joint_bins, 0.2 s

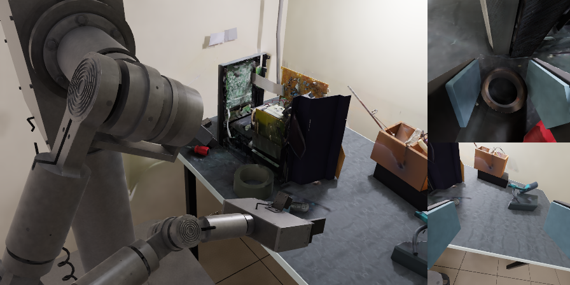R joints 59 -86 72 118 -47 -26 -152, 310 -406 212, 93 0 -38, 10 -96 26, 82. L joints -92 -95 146 -80 37 64 -64, 460 189 25, 64 -2 -76, -3 -100 0, 43. Camera -144 -791 768, 45 71 -55, 84 -53 0

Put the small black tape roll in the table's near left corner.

128 128 128 128 128 128 128 255 128 128 128 128 128 128 128 90
